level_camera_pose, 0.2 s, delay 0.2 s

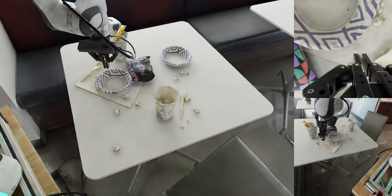R -184 604 723, 1 100 2, -99 1 10, 10. Camera 637, 0 75 66, 100 0 0
R454651431501600502401501510010

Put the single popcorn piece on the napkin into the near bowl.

R453641429500600500401500510010
